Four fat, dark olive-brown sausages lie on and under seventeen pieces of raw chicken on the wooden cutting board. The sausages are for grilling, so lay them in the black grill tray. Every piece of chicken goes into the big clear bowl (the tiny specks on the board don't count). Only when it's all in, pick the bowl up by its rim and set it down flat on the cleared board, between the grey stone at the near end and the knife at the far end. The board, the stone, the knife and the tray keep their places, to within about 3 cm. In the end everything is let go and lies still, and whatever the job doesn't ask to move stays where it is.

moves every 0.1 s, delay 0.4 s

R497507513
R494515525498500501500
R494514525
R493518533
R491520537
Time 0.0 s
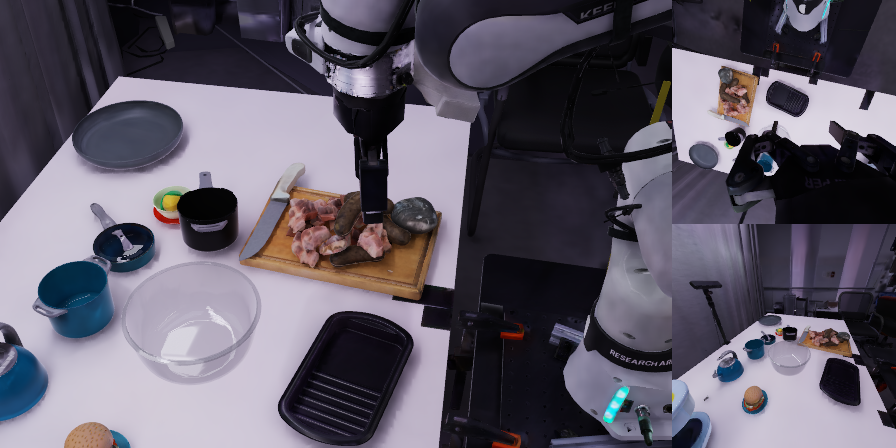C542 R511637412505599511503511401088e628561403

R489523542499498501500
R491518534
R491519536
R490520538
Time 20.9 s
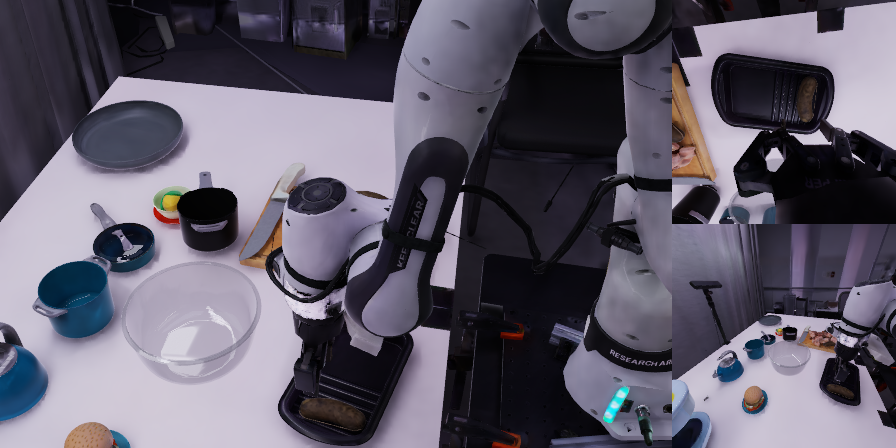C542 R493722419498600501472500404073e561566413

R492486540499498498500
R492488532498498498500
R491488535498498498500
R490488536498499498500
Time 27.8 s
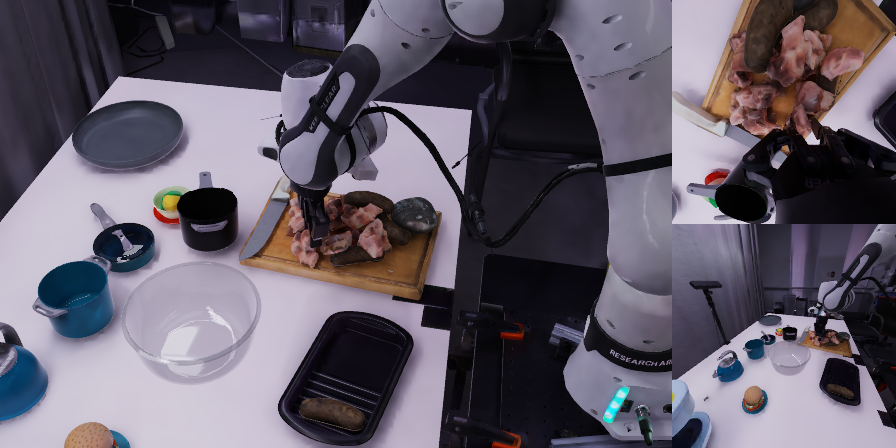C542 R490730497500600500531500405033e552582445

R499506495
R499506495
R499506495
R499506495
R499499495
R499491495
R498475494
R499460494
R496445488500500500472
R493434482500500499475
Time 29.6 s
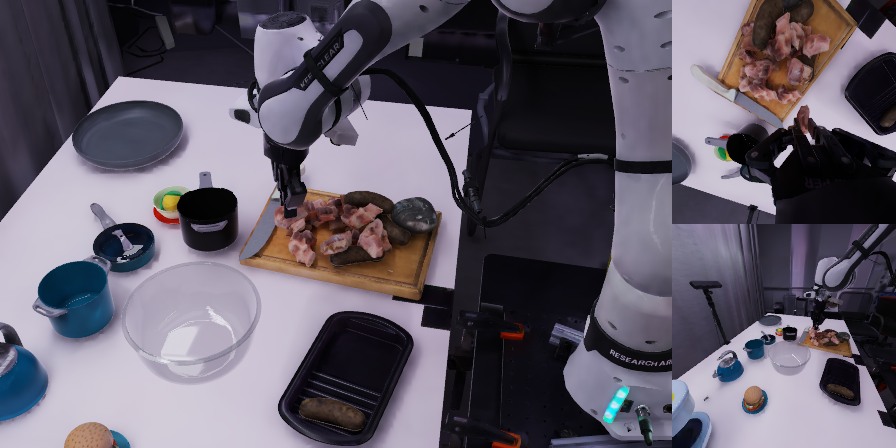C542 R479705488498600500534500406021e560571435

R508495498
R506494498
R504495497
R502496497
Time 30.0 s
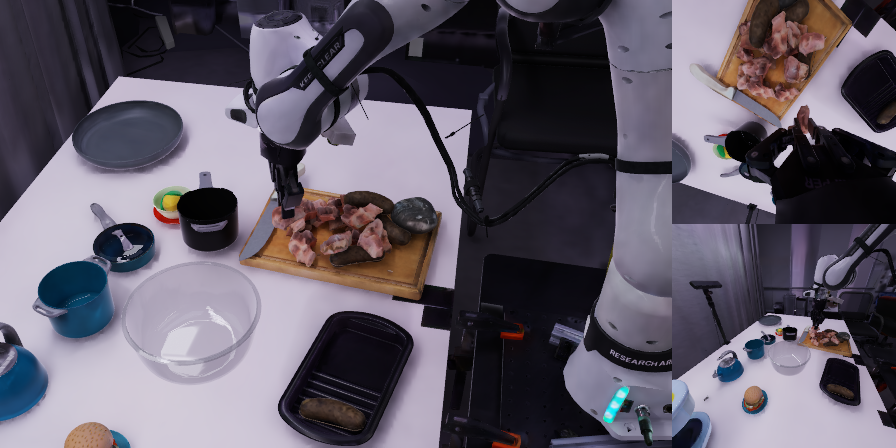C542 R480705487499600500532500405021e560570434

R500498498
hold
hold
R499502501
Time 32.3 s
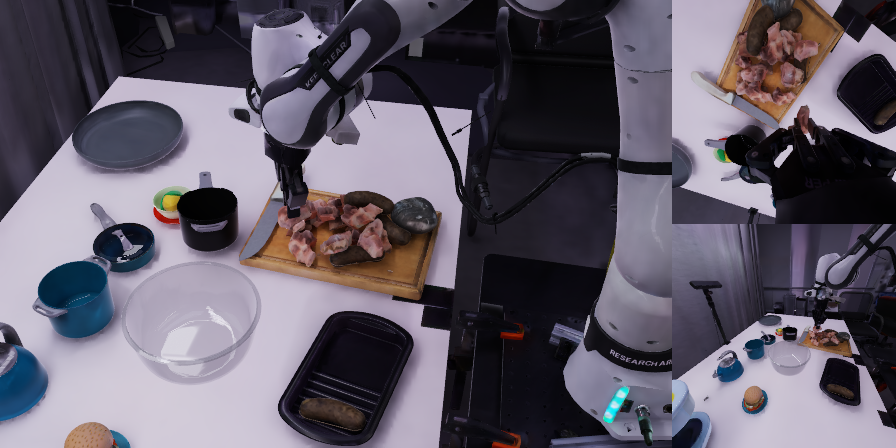C542 R482704486501600500531500405020e561569433

R472501463500513501490
R471501461500513500490
R470502460499514500490
R471502460499514500490
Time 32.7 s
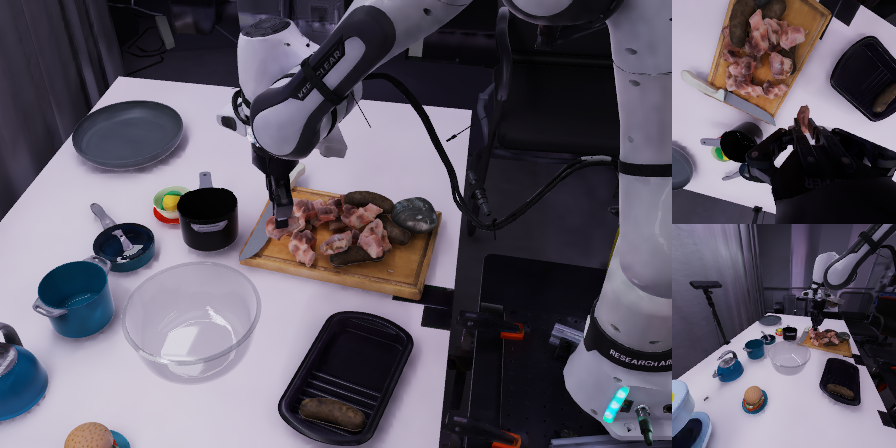C542 R476704477500600500521500402020e559569430

R471504460499514500490
R472507460499514500490
R473508461499514499490
R475518464499513499490
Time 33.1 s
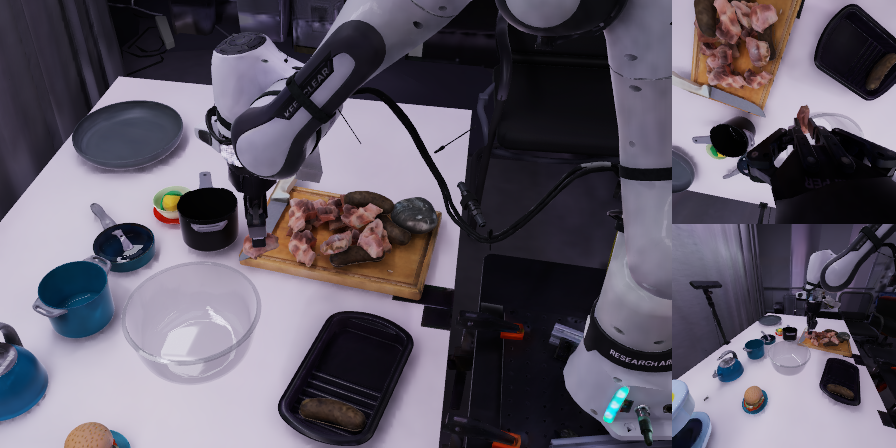C542 R467704465499600501508501400020e556570427

R476526468499513499490
R479532472499512499490
R482540480499509500490
R486546487500505501490
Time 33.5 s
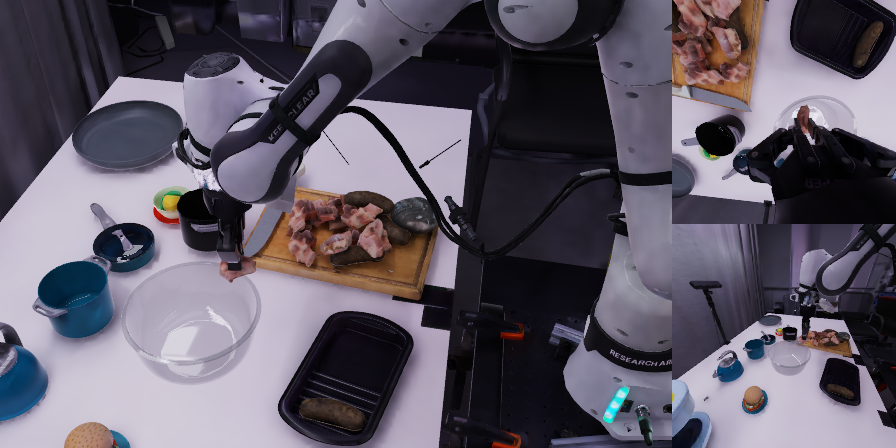C542 R459706453499600501495501400020e552573424

R489549492500503501490
R491551496
R492551498
R493541498
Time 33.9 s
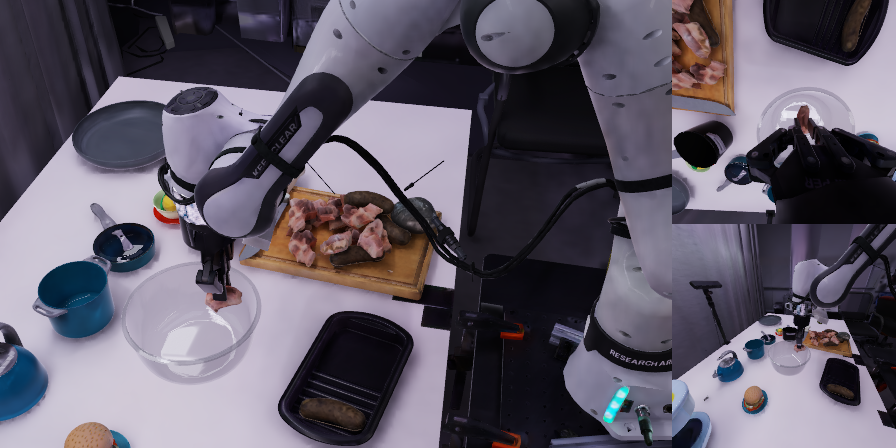C542 R455716446501600500487500401020e545578422

R493531498
R493517498
R493506498
R493500497499502502515
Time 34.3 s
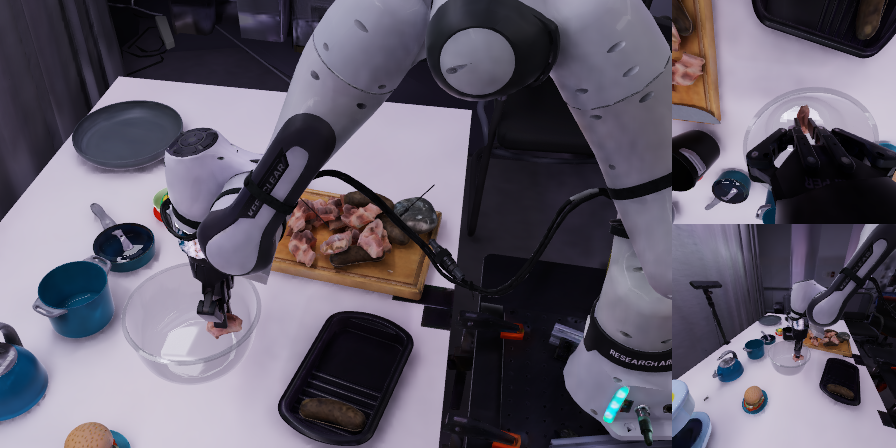C542 R455731445501600501487501401020e539585423

R495498497499502502515
R497499497499501501515
R499500497499501501507
hold
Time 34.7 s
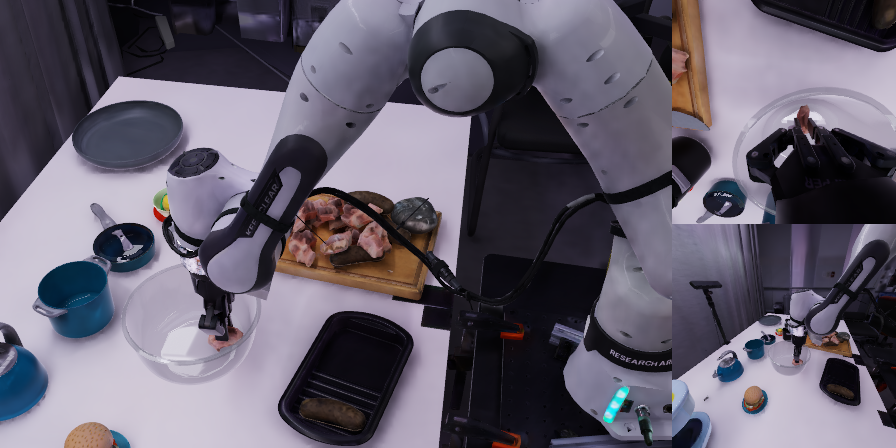C542 R454735446501600501487501401020e536589424

hold
R502501500
R502501500
R502501500
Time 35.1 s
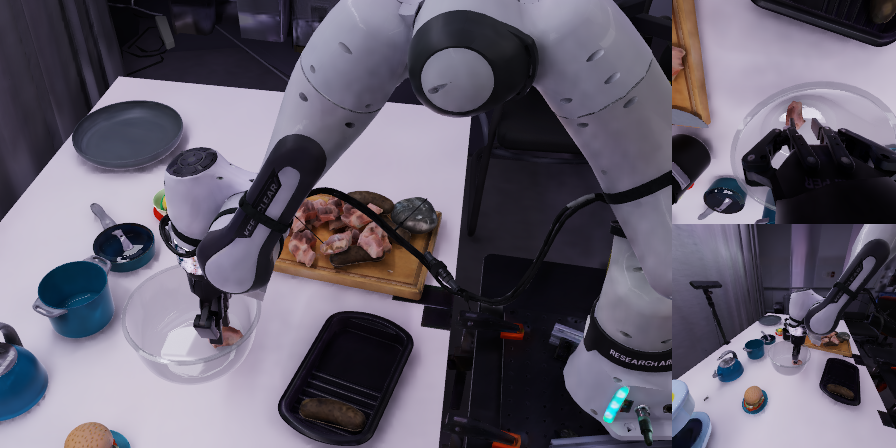C542 R453735445500600501486501401035e536589424

R502501499
R502501499
R502485499
R501470499
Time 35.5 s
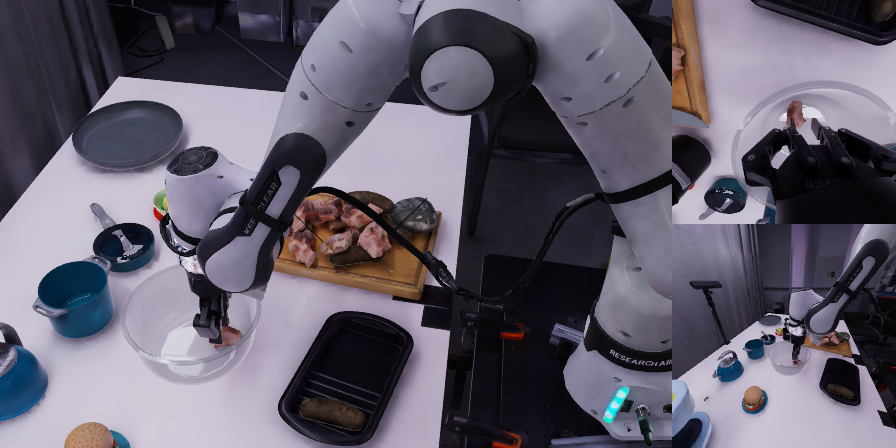C542 R453735445499600500485500401035e536589424

R504447502500500500529
R510428504500500499529
R528423514499507498527
R544426524499514497517
R554446530499518497507
R558464531500518497500
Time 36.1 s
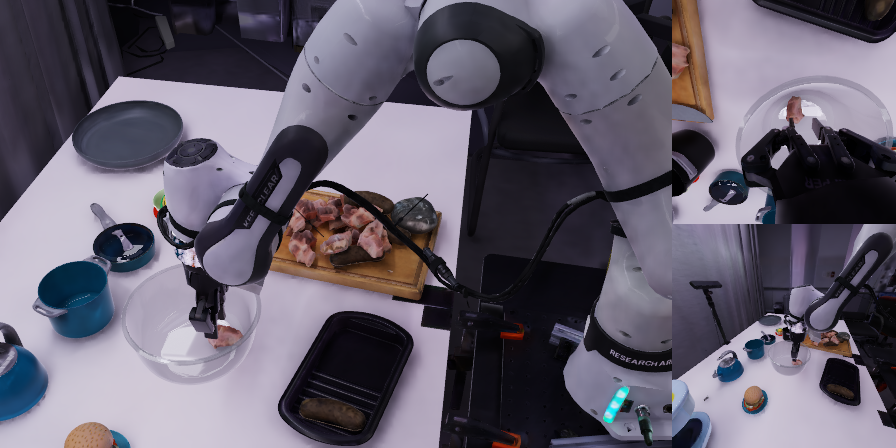C542 R451727446497600500485500401047e540585424

R556478528499518497500
R543487517499513497500
R540489517499513498500
R539490519500513499500
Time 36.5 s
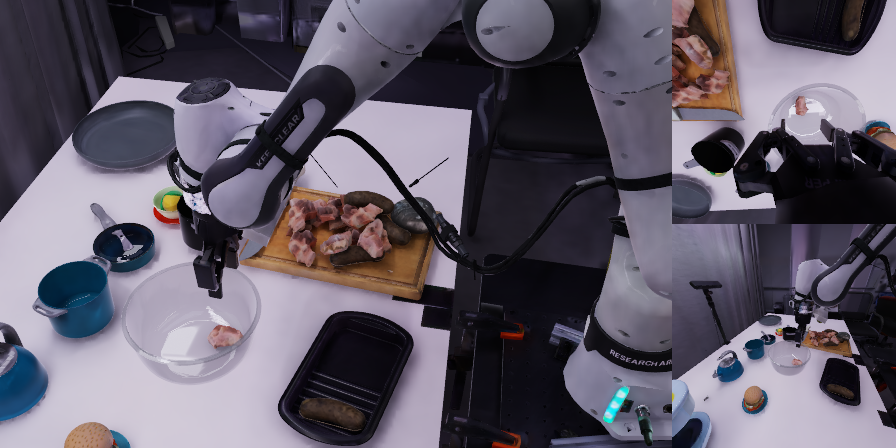C542 R460710454497600500471500404064e550574424

R542489524500515499500
R534489520500512500500
R535488521500513500500
R536488522500514501500
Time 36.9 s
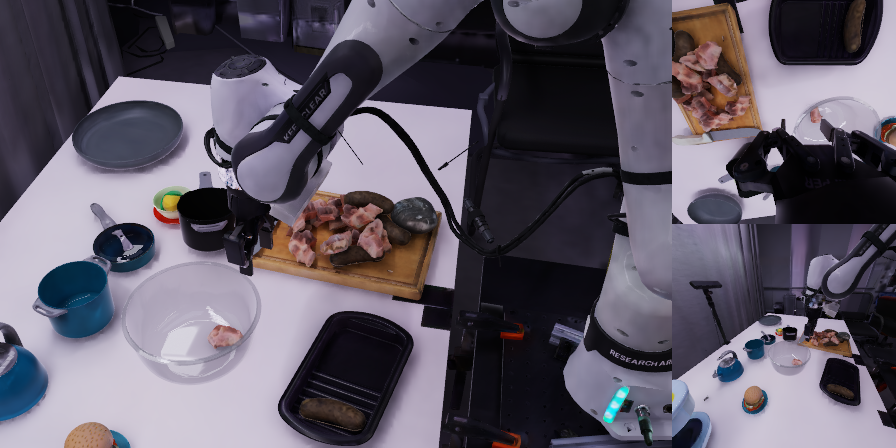C542 R471708461500600500458499409064e557570425

R540489525500516500500
R533490519500512500500
R533489520500512500500
R534489521500513501500
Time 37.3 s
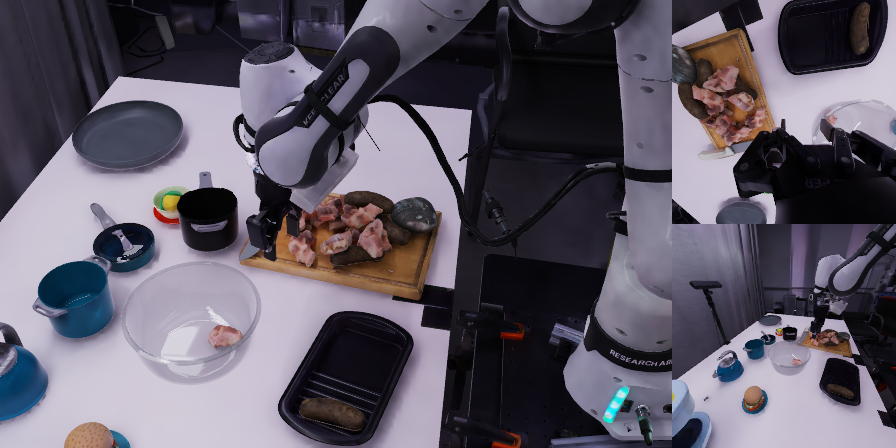C542 R481707469500600500446500416064e561567426

R536489523500515501500
R532490519500512501500
R529490516500511501500
R524491512500510501500
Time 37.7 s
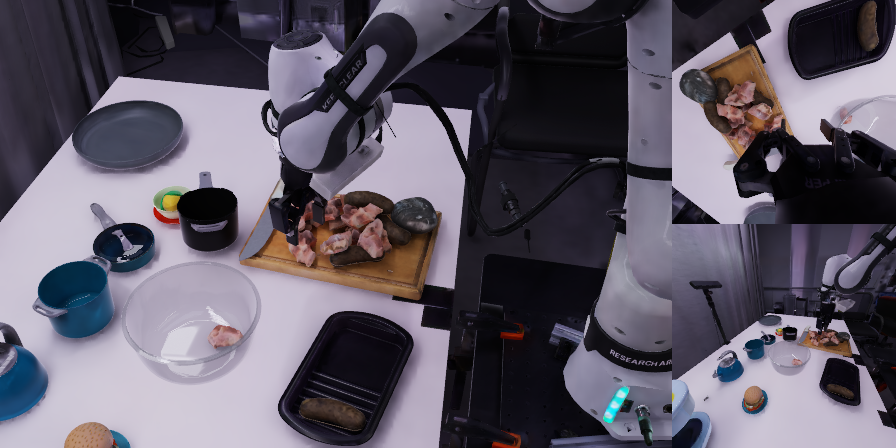C542 R490706476500600499436500423064e565565427

R522491511500509500500
R519492510500508500500
R517492508500507500500
R514492506500506500500
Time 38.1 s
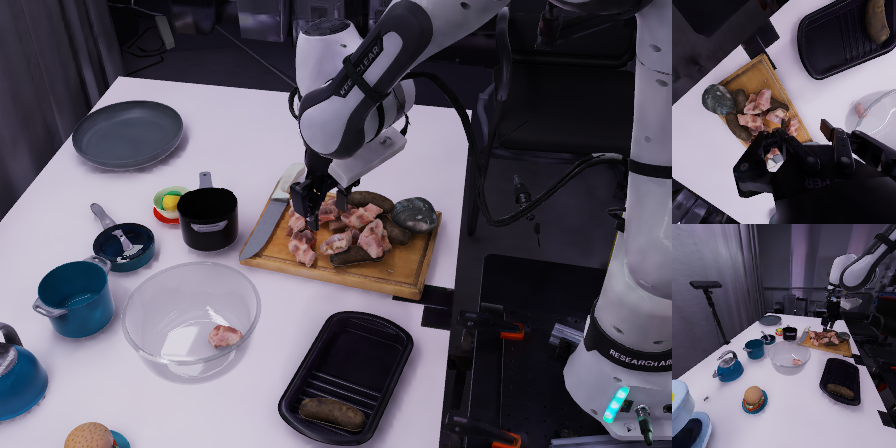C542 R499705483500600500428500431064e569564428

R513492505500505500500
R512492504500504501500
R512492504500504501500
R512493505500504500500
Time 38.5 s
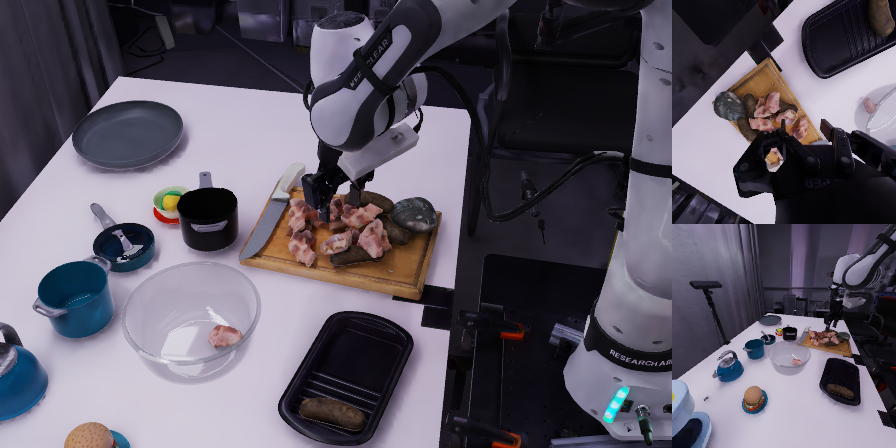C542 R503705486500600500423500436064e571563428

R509493503500503500500
R507493501
R505493499
R504493499
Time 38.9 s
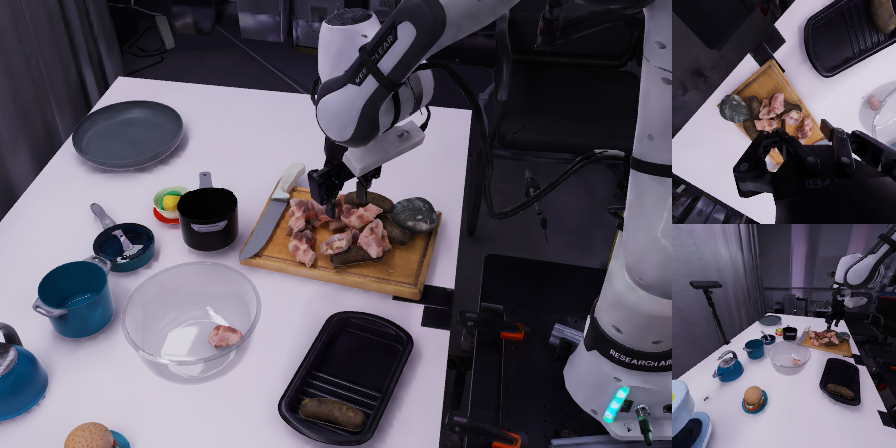C542 R506705488500600500421500439064e572563428

R504493499
R504494499
R504494498
R504496498
R503497498
R502499498
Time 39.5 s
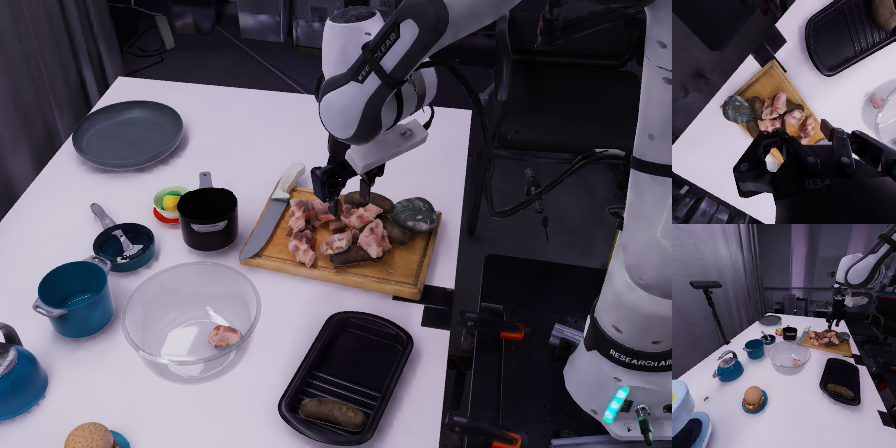C542 R506704489500600500420500440064e572563428

hold
hold
hold
hold
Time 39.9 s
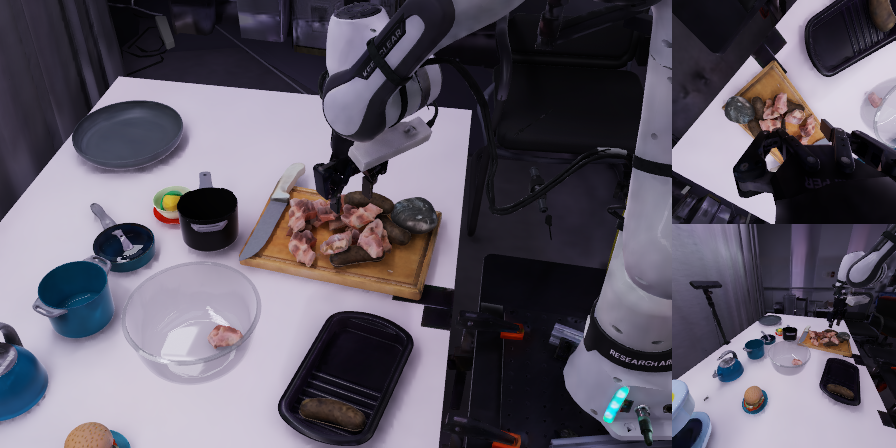C542 R507703489499600500420499441064e574562428

hold
hold
R499500501
R498500501
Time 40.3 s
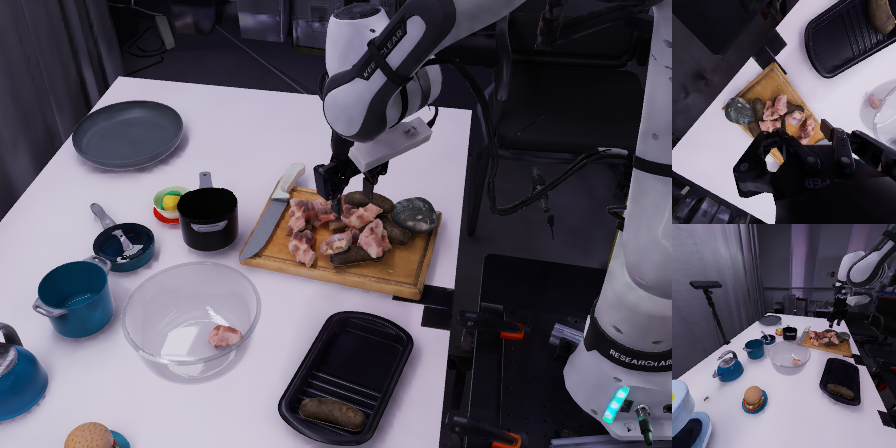C542 R508703488500600500420500440064e574562427

R498500501
R498500501
R498500501
R498500501
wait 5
R510512504500498500500
R519522508500496500500
R526533511500495500500
R530540513501493501500
R525546511501493502500
R518549508501492503500
R510552505501494503500
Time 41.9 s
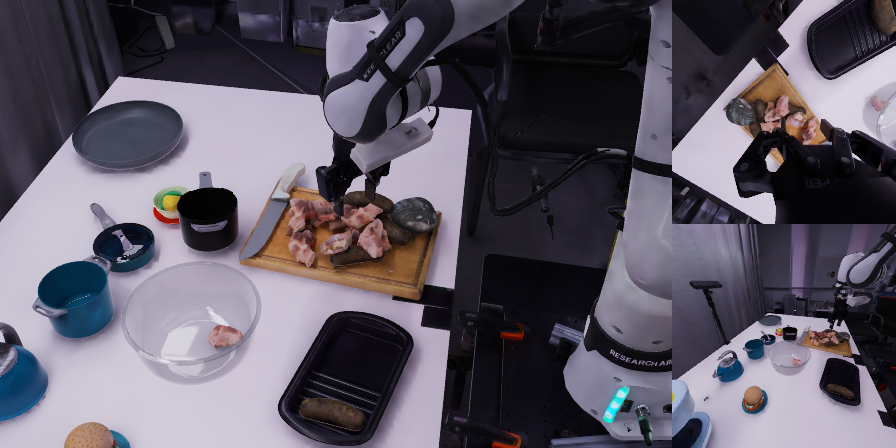C542 R511706489502600499421501439064e572563429

R503553503501495503500
R501547502501496502500
R499540504501497502500
R497528506501498503500
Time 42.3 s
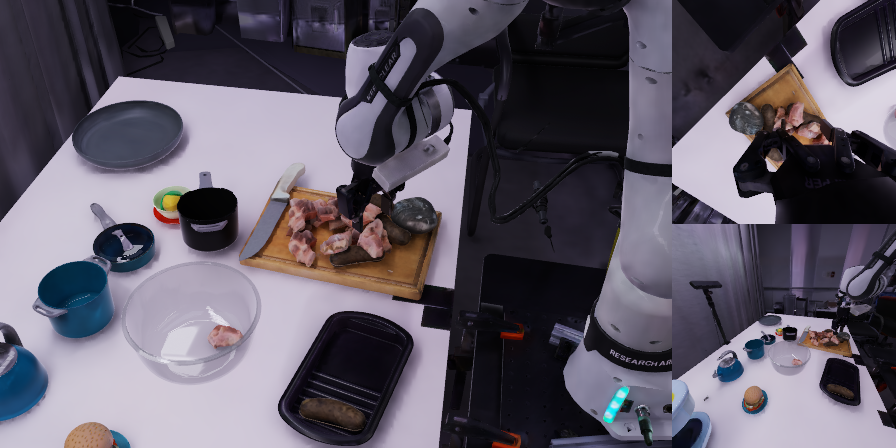C542 R517719492502600499424501435064e566567434

R496519507501498503500
R497511507501499503500
R498505506501499503500
R498502505502499503500
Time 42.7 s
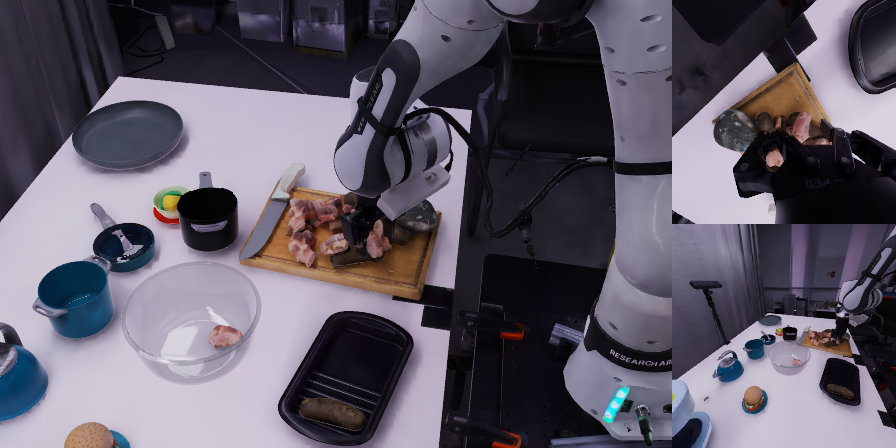C542 R518731490503600499425501433064e559573438

R498501504502499503500
R499501504501499503460
R499501503501499503460
R500502503501499503460
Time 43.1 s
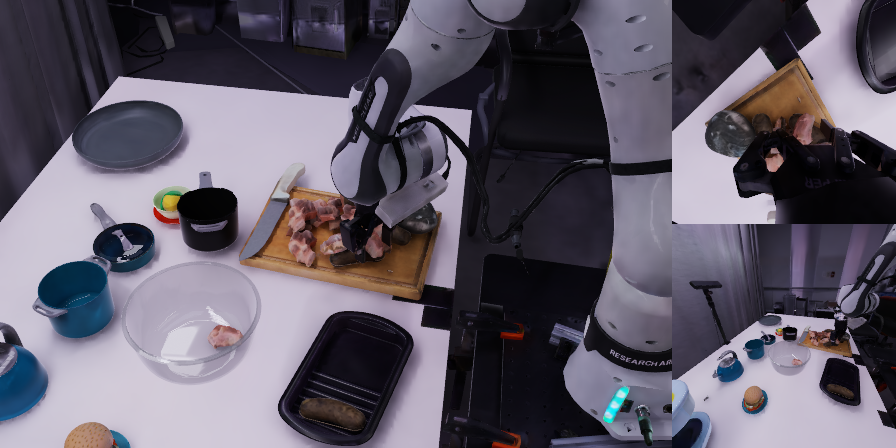C542 R518733491503600499425501433064e557575440

R501502502501499502460
R503502502501499501460
R503504501501500500465
R503504500501500500467
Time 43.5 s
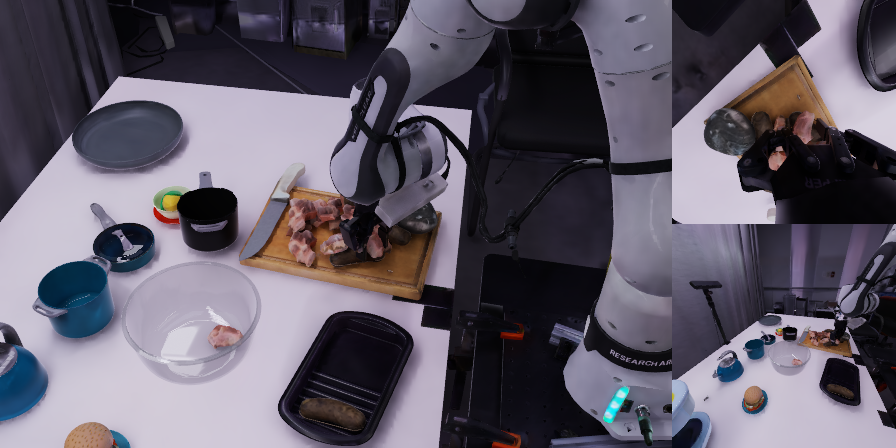C542 R517733492500600499426500433042e557575441

R503504500501500500467
R503504500501500500468
R503504500
R503504500
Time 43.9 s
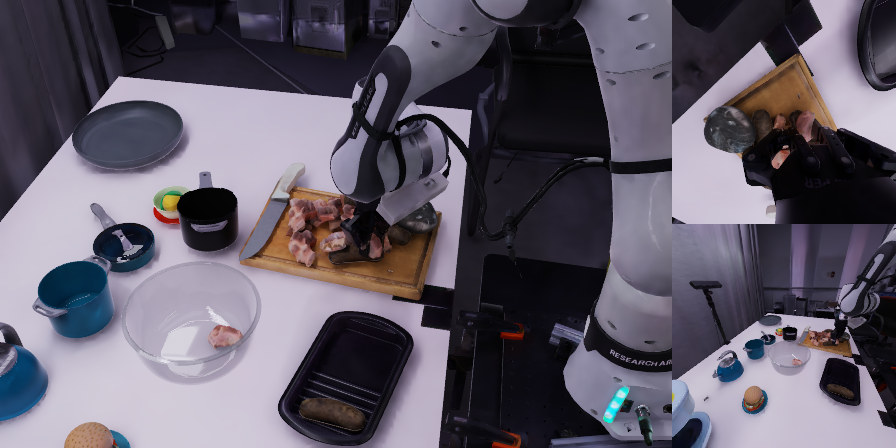C542 R517733492500600500426499432033e558575441

R503504500
R503504500
R503497500
R503489500
R503473500
R503458500
R496442493500496499490
R489431483499492499490
R480438473499491499490
R476450467499491499490
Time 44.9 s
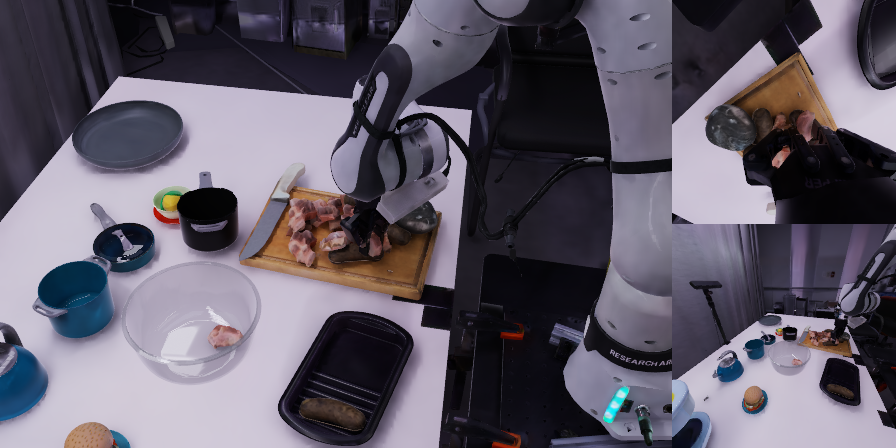C542 R516730494499600501427500432032e560573439

R477464467499492498490
R476476467499492497490
R474483469499492497490
R473486473499492497490
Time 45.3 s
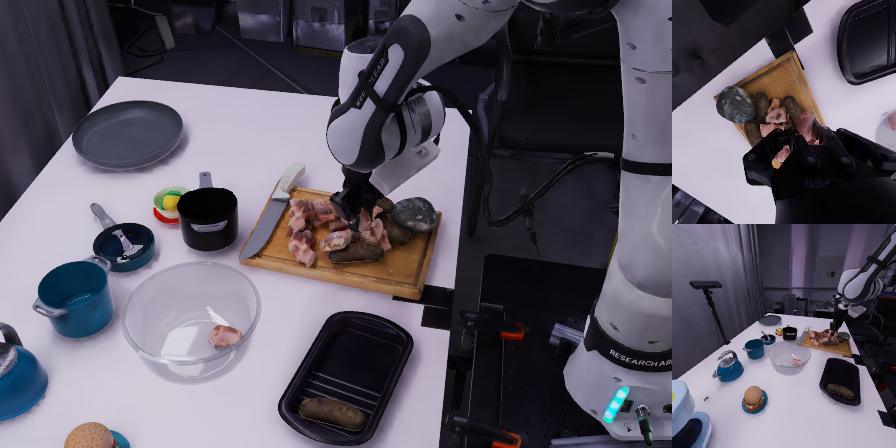C542 R508714490498600501434499425032e566567433

R480488480500495497490
R484490484500496497490
R487491487500497497490
R488492488500497497490
